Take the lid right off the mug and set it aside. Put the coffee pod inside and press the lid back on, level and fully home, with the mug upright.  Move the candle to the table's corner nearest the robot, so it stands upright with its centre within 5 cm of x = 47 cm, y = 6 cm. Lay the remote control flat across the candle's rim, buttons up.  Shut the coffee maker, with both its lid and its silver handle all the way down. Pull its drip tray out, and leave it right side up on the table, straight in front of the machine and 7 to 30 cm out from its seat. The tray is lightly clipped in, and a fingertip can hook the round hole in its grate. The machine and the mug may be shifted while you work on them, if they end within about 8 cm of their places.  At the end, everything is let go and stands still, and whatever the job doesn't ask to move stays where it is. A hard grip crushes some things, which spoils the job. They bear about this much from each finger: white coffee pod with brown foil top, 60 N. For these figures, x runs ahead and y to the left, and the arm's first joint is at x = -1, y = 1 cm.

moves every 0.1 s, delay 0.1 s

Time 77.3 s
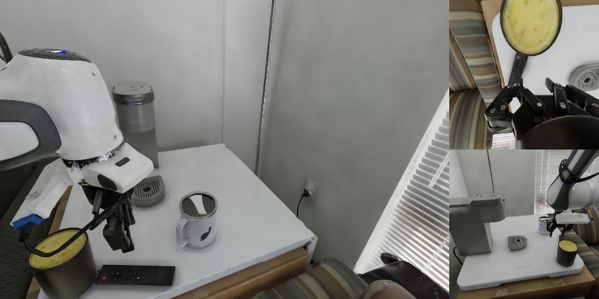C527 R457594328505600506473495596063e391448271

R511490471495522505500
R507492479496516504500
R501493488498509503500
R497495495499504502500
R495495498
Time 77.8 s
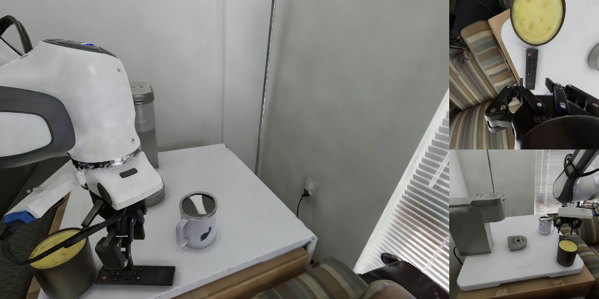C527 R462592318501600500498500600063e392447270

R495495499
R496495500
R496495499
R497496499
R497496499
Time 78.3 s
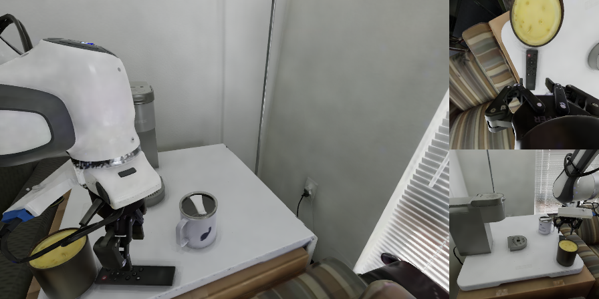C527 R462592318500600499499501600063e391447270

R498497499
hold
hold
hold
hold
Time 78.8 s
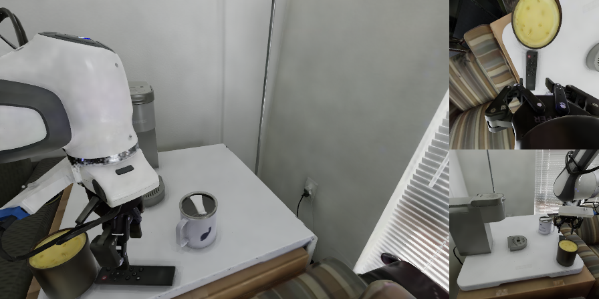C527 R461591318500600500498500600063e391446269

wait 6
R501512501
R501522502
R500537503
R501549505
R506549507
R509545508502501498500
R510537509503501498500
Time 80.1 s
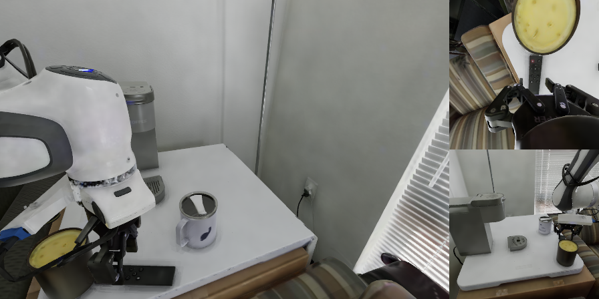C527 R458601316498600497498503600063e393451272

R510531510503501498500
R508522510504500498500
R508515510504500499500
R507511509504500499500
R507508508503500499500
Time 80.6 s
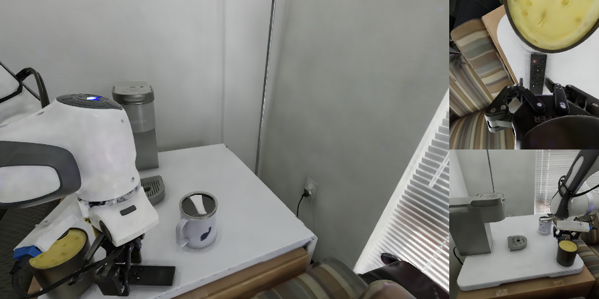C527 R459608317499600497498503600063e395457276

R506508508503501499500
R505508507503501499500
R505508506
R504507503
R503504502
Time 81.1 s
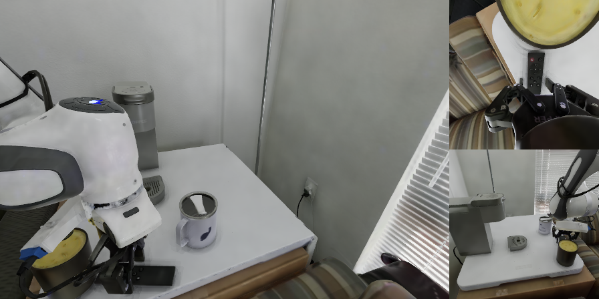C527 R460609318500600499499501600063e396458276

hold
hold
R499498500
R498498499
R498498499
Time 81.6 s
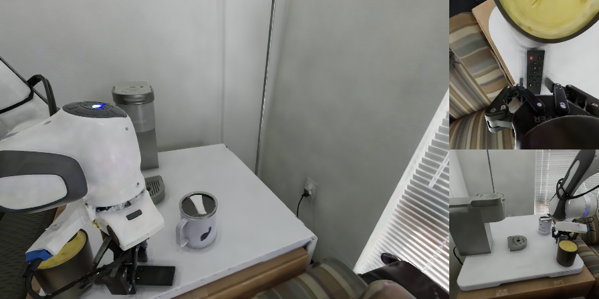C527 R461610319500600500499500600063e397459277

R498498499
R498498499
R498498499
R498498499
R499498499
R499498499500500500460
R498498499500500500460
R499498499500500500460
R498498499500500500460
R499498499500500500460
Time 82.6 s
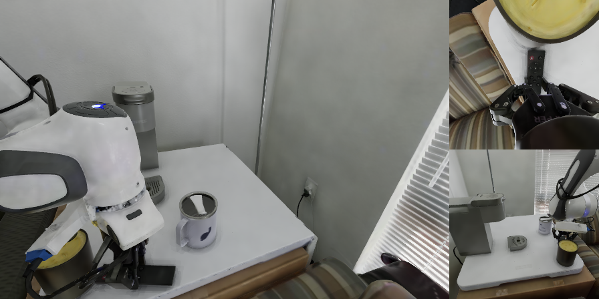C527 R461610319500600500499500600039e397459277

R499499498500500500462
R499499499500500500462
R500499499500500500462
hold
hold
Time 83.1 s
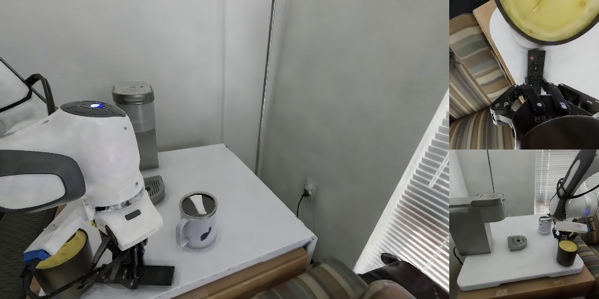C527 R461610319500600500499500600038e396458276

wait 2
R500493500
R500485500
R500466500
R501449498
R499429497
R495416495
R493408494498501503490
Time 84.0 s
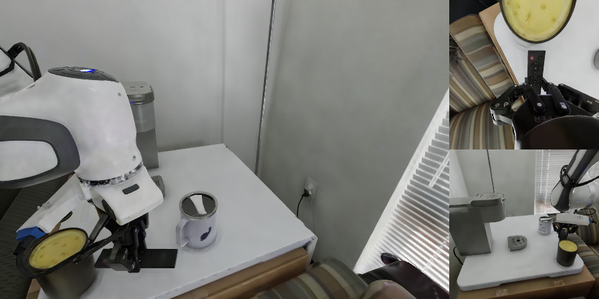C527 R463596320503600501498499600038e393450271

R491406492498501503490
R491407491498502503490
R491408490498502503490
R489411486498502503490
R487413482498502503490
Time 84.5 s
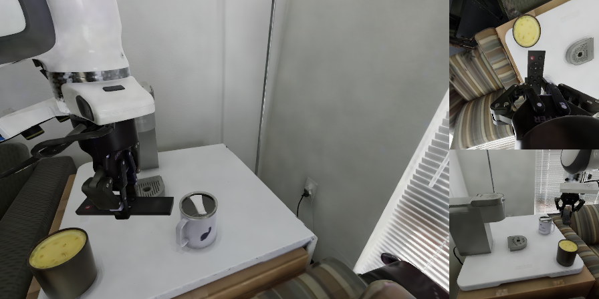C527 R462563321502600501497499600038e388432253

R480428467499502503490
R472441455499502502490
R462466439500502503490
R453485430501503504490
R450499433502503504490
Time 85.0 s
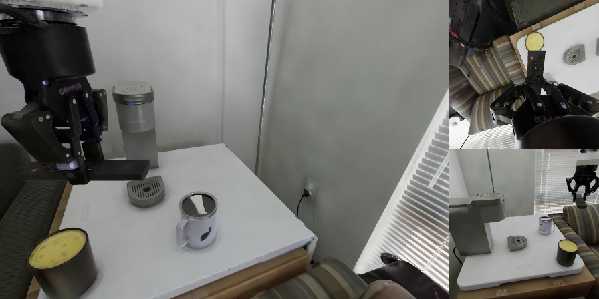C527 R456542308504600498497502600038e393419225

R451504441503502503490
R458507469503502502490
R466509493503503500490
R477513528502504498490
R486517552500504496490
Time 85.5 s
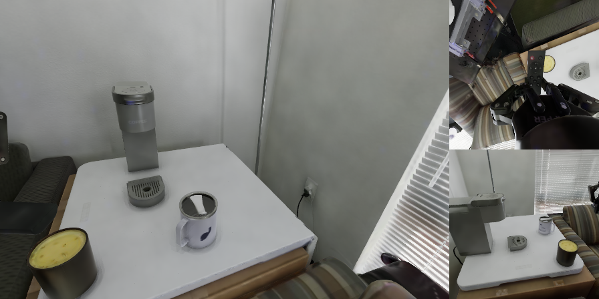C527 R435546293496600501495499600038e400418200

R492527564498504496490
R501537567496504494490
R515553553495503492490
R525565539495502490490
R528565524495501490490
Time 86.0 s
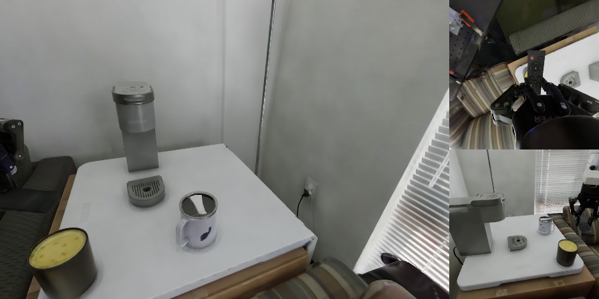C527 R423557311492600504499496600038e392418222

R527561515495500492490
R524548512496500494490
R522536512498500496490
R519527513
R516522513
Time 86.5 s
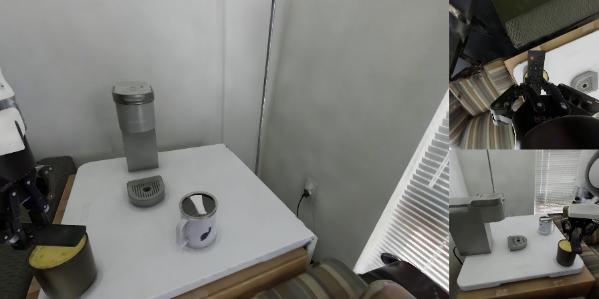C527 R427577312499600500498500600038e381427247

R513518512
R512516511
R512516511
R511516511
R511512511
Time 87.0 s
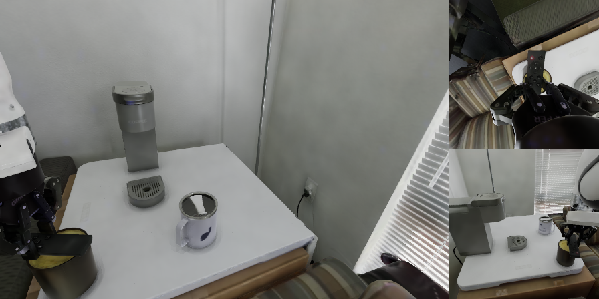C527 R427583313499600500498500600038e381430253

R511509511
R511506511
R511504511
R511503510
R510503510
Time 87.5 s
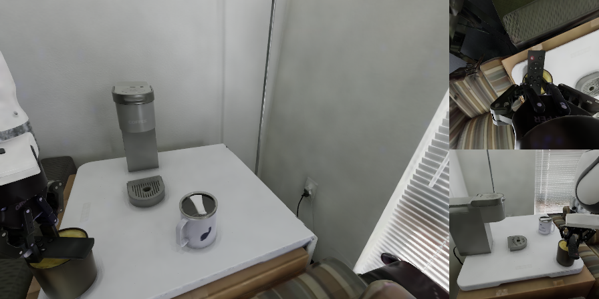C527 R428584313499600500498500600038e381432254

R509504508
R506504506
R502503503
hold
R498501499
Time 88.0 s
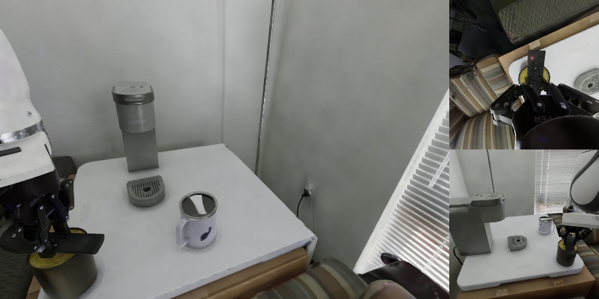C527 R431585316501600500499500600038e381433256

R498501498
R498501498
R498501498
R498501498
R498501498
R498501498
R498501498
R498501498
R498501498499500501520
R498501498499500501520
R498501498499500501520
R501499500501500499513
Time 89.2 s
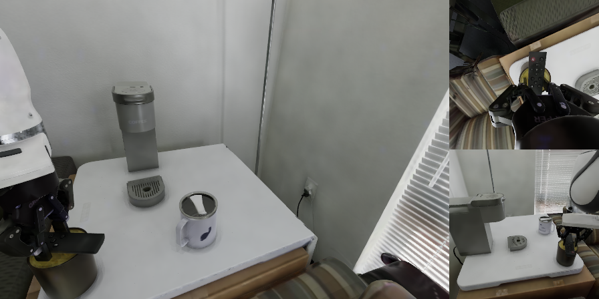C527 R430585315500600499498501600050e381433257

R503497503
R503495504
R503495504
R503495503
R502496502
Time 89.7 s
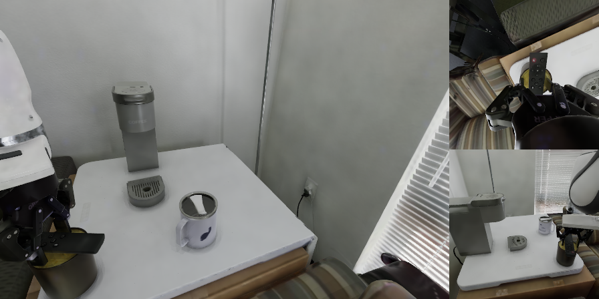C527 R430586315500600499498501600058e381434257

R501497501
R500497499
R499498498
R499490498
R499482497
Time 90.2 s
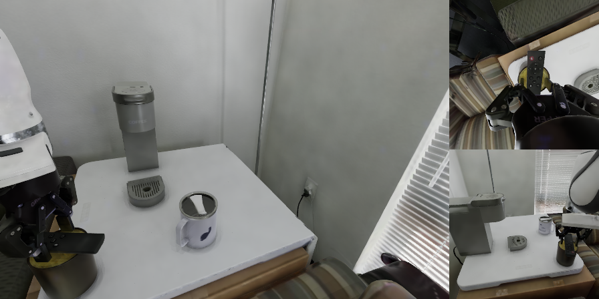C527 R431585316501600500499500600058e381433256

R499465496
R497451495
R493440493498501502531
R490434492498501503531
R490438491498501503528
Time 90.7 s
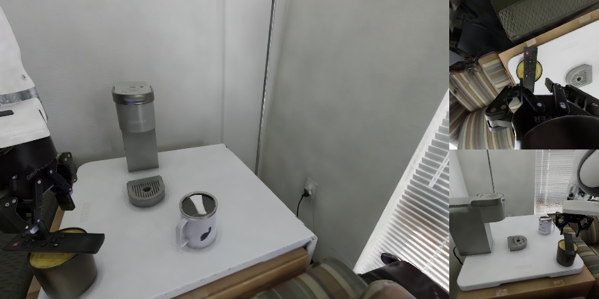C527 R433571318503600502498498600066e381427247

R490445490498501503519
R491458489498501503510
R493469490497501502500
R495482490497501501500
R497491492497501500500
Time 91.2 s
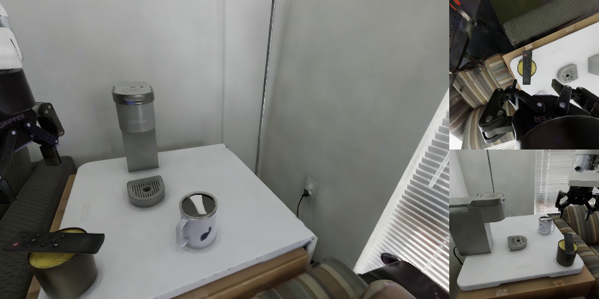C527 R431554317500600503498497600089e388419230

R499497492497501499500
R500500493496501499500
R501500494496501499500
R502499495496501499500
R503499496497501499500
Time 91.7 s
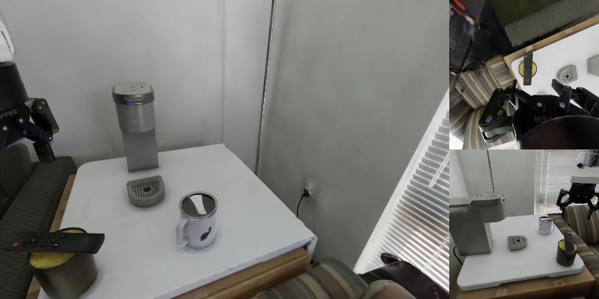C527 R430553316499600502498498600089e389419227

R503498499
R502498501
R502498502
R501498502
hold
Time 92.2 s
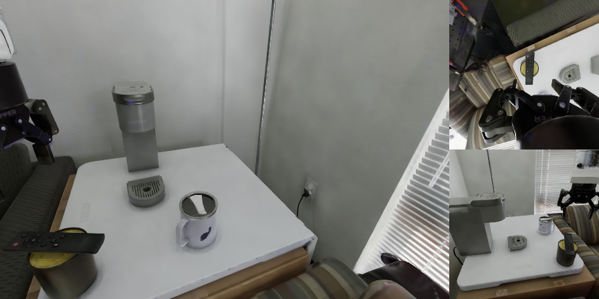C527 R430552315500600500499500600089e389419227

hold
hold
hold
hold
hold
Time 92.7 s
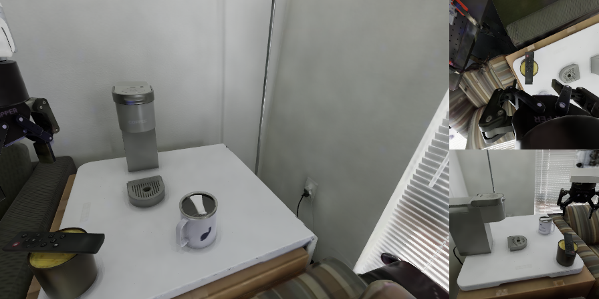C527 R430552316500600500499500600089e389419227

hold
hold
hold
hold
hold
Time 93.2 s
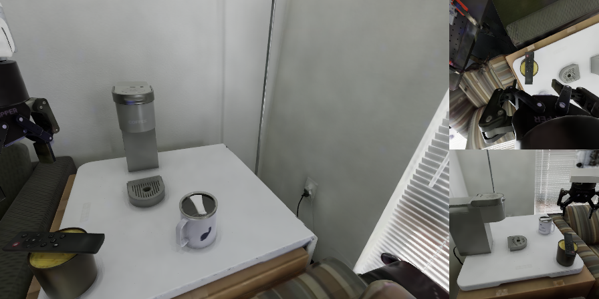C527 R430552316500600500499500600089e389419227

hold
hold
hold
hold
hold
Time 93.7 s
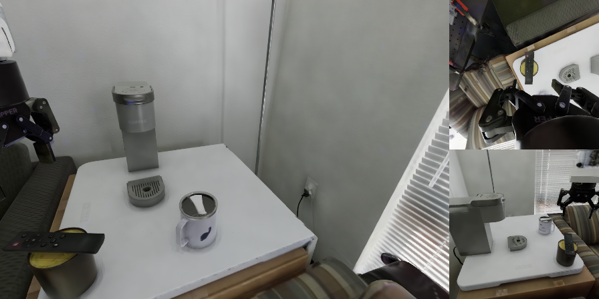C527 R430552316500600500499500600089e389419227

done
